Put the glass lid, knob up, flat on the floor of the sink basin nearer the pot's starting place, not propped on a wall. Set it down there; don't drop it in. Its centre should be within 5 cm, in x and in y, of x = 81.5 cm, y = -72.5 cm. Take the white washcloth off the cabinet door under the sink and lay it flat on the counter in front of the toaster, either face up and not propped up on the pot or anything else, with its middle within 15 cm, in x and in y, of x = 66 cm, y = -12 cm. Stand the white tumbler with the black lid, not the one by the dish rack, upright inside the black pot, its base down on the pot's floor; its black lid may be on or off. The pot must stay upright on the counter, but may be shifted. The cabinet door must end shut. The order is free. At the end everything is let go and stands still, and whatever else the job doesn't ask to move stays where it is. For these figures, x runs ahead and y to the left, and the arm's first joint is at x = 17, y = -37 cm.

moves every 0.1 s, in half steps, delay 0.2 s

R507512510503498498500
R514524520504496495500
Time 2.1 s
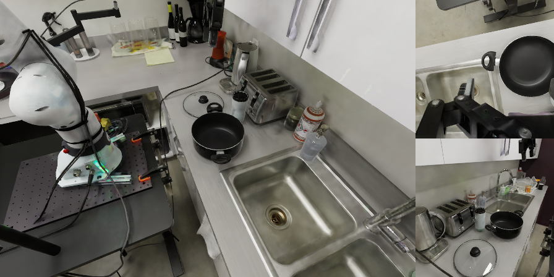C548 R501556389488596474483524596087e398483361

R531558549511488488500
R545586576516484481500
R554610596521478478500
R557620604523476477500
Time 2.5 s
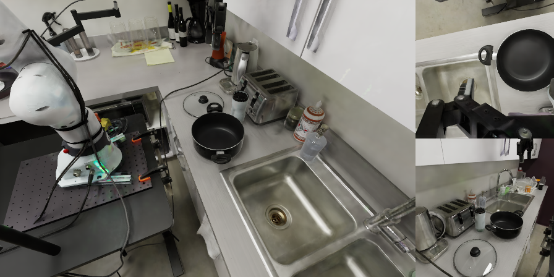C548 R504560392493597477481522596087e399483361

R561624606525476476500
R561624606526476477500
R561624606526474477500
R564624607526474477500
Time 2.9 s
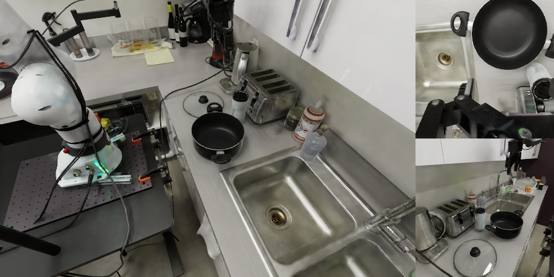C548 R514577408509599488473514595087e404483363

R565624608525474476500
R566624610525474476500
R568624609525474476500
R571624607523472474500
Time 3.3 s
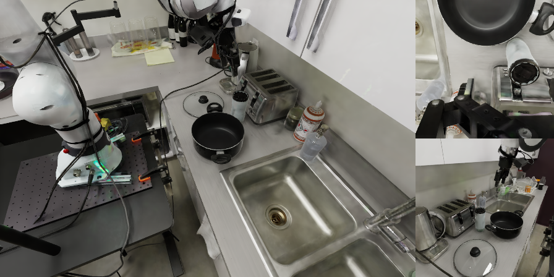C548 R523596423523597503463506593087e415485368

R570622595519476478500
R569622586515478480500
R565610567510484486500
R564600551506492491500
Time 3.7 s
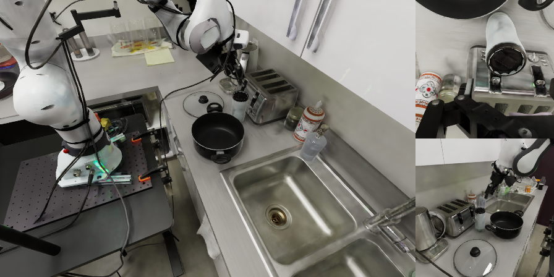C548 R531614438534592518452500588087e431490375

R554574533503496493500
R546552524
R534526518
R523508513
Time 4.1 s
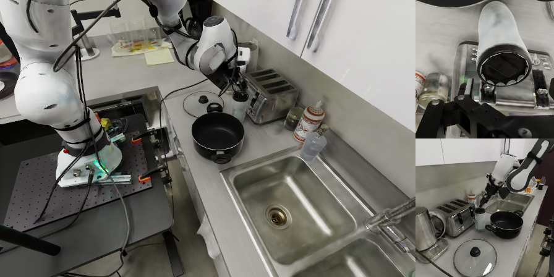C548 R537629444536591523448499585087e444499381

R518498509
R515496507
R512498506
R512498506
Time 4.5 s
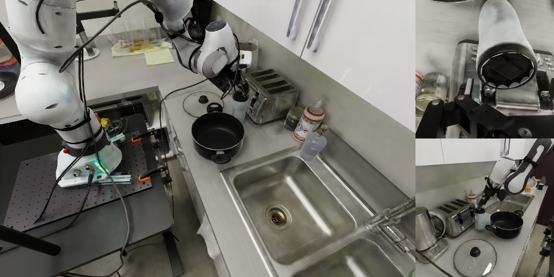C548 R539631445536590523447499585087e447502383

R511500505
R508502504
R504502502
hold
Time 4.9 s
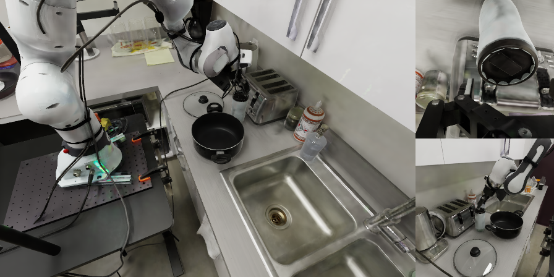C548 R540630446537590523447500585087e447502384

hold
hold
hold
hold
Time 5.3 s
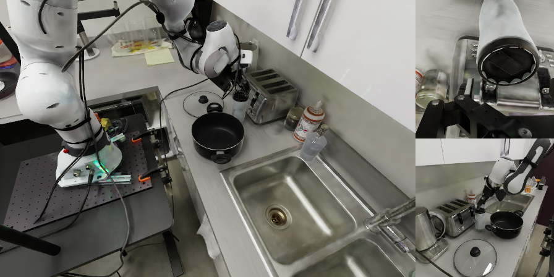C548 R541631446538590523448500585087e448502384

R500502500
R499506498
R499512498
R499516498
R499518498
R500520500
R500520500
R500522500
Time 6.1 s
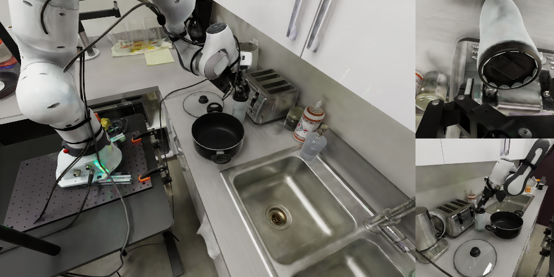C548 R541633446537590523448500585087e448503385

R500516500
R501516502
R503516501
R503518501
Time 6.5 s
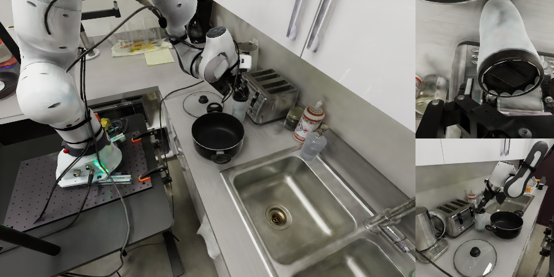C548 R540636445537590523447500585087e450505386

R502514499
R500516500
R500516500
R500518500
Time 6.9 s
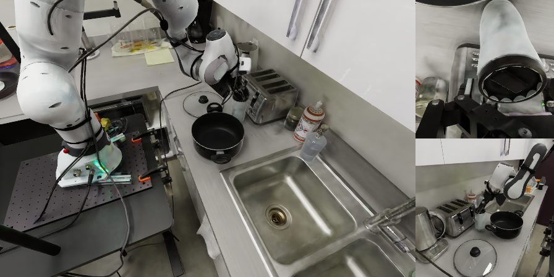C548 R540638445537590523447500585087e451506387

R503516501
R503516501
R503518501
R503516501
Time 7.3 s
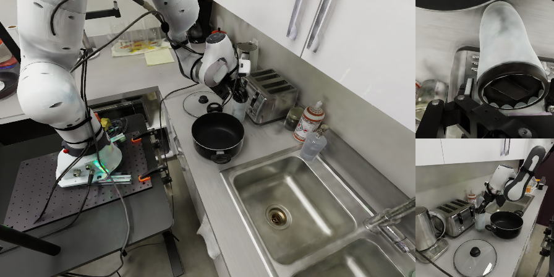C548 R540640445537590523447500585087e452507387

R502516499
R502514499
R502512499
R503508501
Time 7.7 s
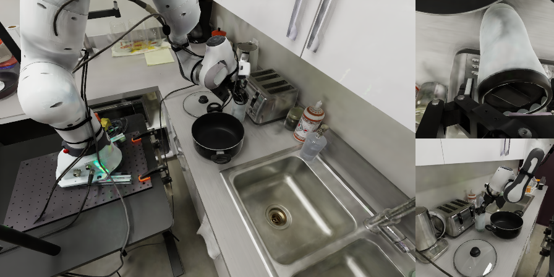C548 R540642445537590523447500585087e453508388

R501506502
hold
hold
hold
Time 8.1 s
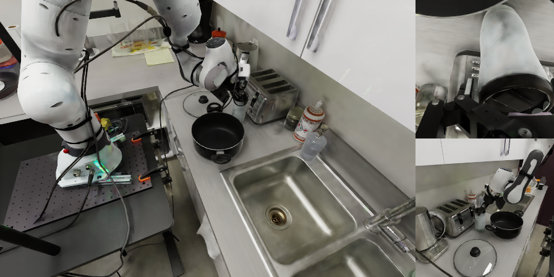C548 R540644445537590523447500585087e453509389

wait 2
R502500499500500500460
R500500500500500500460
R500500500500500500460
R500500500500500500460
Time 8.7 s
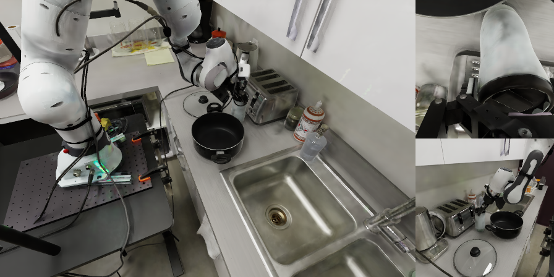C548 R540644445537590523447500585082e453509389

R500500500500500500460
R500500500500500500460
hold
hold
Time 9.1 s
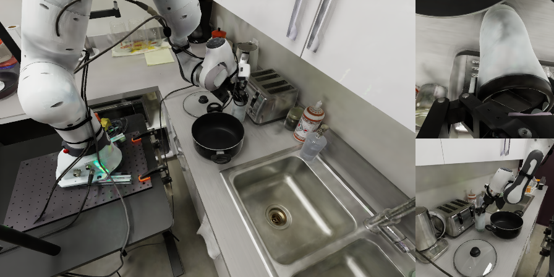C548 R541644445538590523447500585080e453509389

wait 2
R500484500
R500468500
R500422500
R499376498
R495332496
R490306490
R475316467497500502490
R457340445495502503490
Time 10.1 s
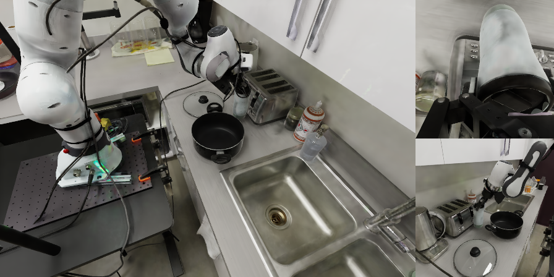C548 R543631448539589524448499586080e449504385

R426394407495506503490
R403436377496508505490
R391458356498510501490
R386466341497512499490
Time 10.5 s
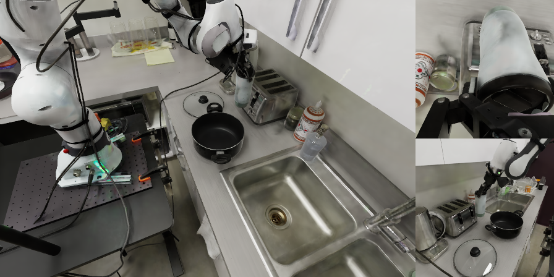C548 R541611442538590522452499588080e436493376

R383482345496512498490
R387494354498512497490
R404522382498508497490
R421544404498506497490
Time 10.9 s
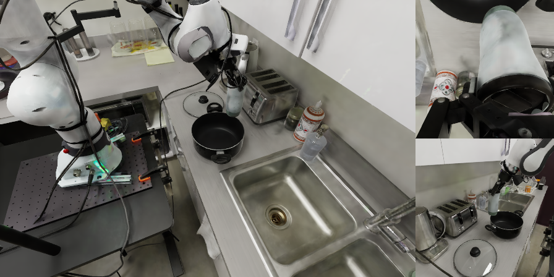C548 R529609422539590519459499591080e423487369

R447576437
R466600461
R484614477
R495624486
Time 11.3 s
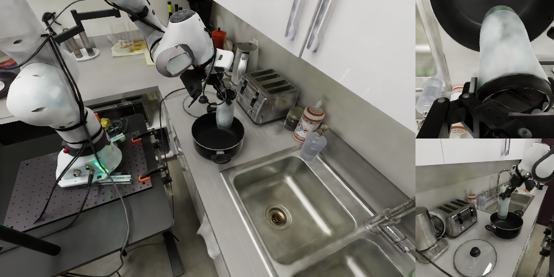C548 R518617409540590517463499593080e419485368

R500608493
R504590495
R509562496
R512540496
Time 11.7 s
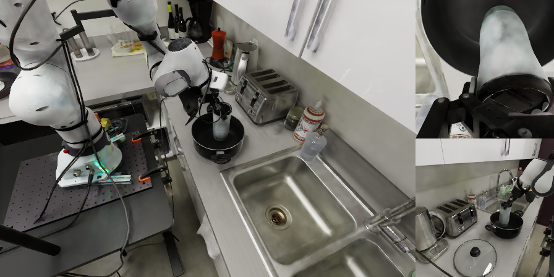C548 R515634407540590517463498593080e433491372

R512524496
R509514496
R507508495
R505502494
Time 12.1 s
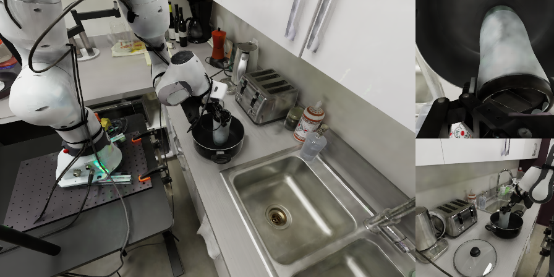C548 R516642407539590517463498593080e442496375

R505498494
R503498493
R503498493
R502498492
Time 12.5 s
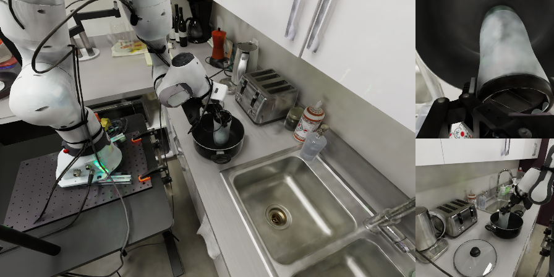C548 R517643408540590518463498593080e444497375

R502498492
R501498494
R499498496
hold
hold
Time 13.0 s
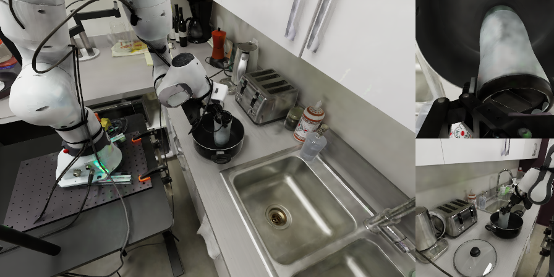C548 R517643407540590517462500593080e444497375

hold
hold
hold
hold
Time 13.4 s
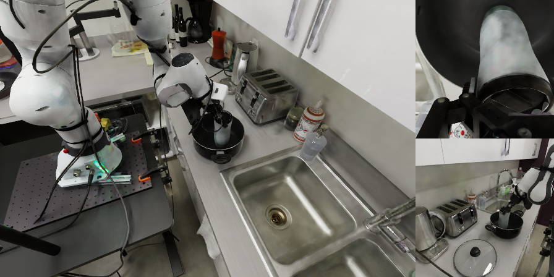C548 R517643407541590517462500592080e444497375

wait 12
R500498500500502500514
R500496500500502500507
R500498500500500500507
hold
R496504498
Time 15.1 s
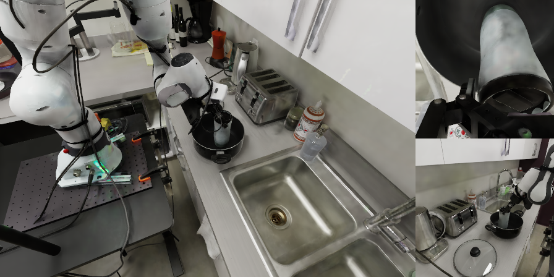C548 R517642407541590517463500593086e444497375

R494506499
R496506498
R497506499
R498504501
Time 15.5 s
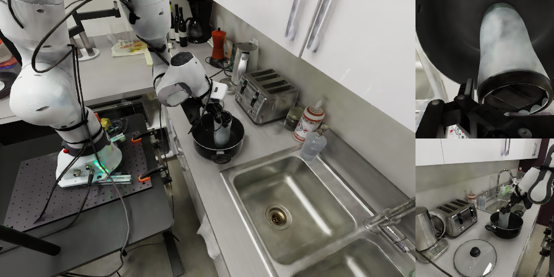C548 R517642407541590517462500593087e443496375

R500504500
R500504500
R500492500
R500480500
R500446500499500506500
R500414500497500507500
R496394512497498509500
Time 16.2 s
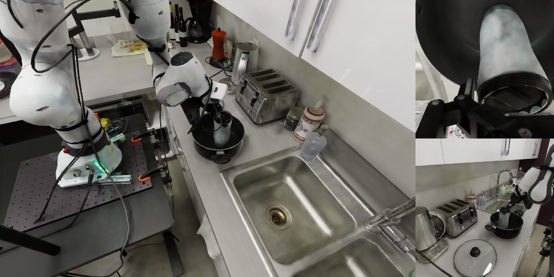C548 R517642407540590516462500593087e441495375

R493384525494496509500
R476412570492488513500
R461444612491482516500
R452476642489478520500
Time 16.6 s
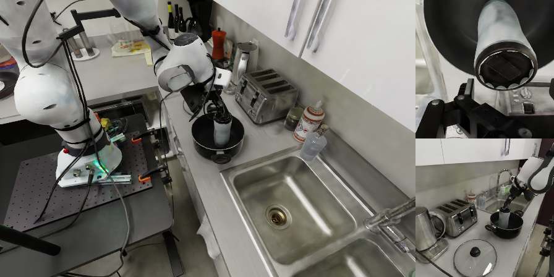C548 R516629409535592515460501591087e429489373

R455496657488474521500
R461508663488474521500
R466516666486474519500
R471536663488482518500
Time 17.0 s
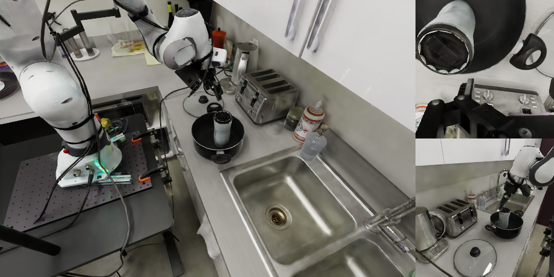C548 R507623430524596514447501585087e422487374

R475556661490488517500
R480586650493498515500
R482608643494506512500
R485632634496516508500
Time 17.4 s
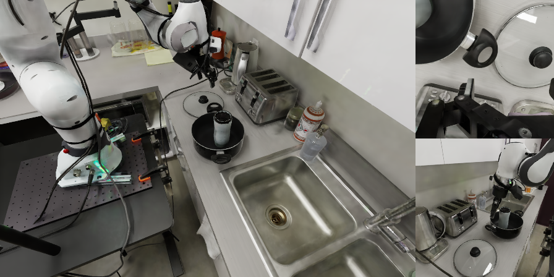C548 R499625453515598511437501577087e425490383

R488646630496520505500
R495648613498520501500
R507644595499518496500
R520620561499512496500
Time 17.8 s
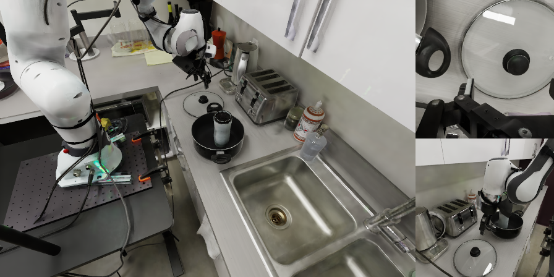C548 R492641471509599508441499580087e432500398

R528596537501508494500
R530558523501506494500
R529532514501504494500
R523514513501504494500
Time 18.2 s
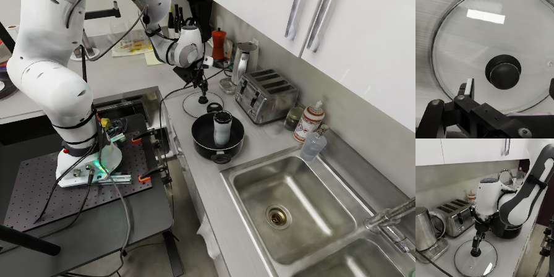C548 R490658479509599507445499583087e437511410

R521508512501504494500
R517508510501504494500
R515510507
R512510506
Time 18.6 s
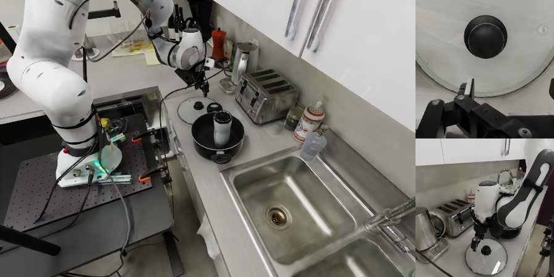C548 R492659480510599507445499584087e438514411

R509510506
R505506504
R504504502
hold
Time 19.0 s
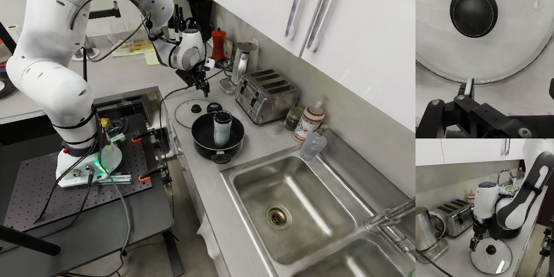C548 R493660481512599507446500584087e438515412

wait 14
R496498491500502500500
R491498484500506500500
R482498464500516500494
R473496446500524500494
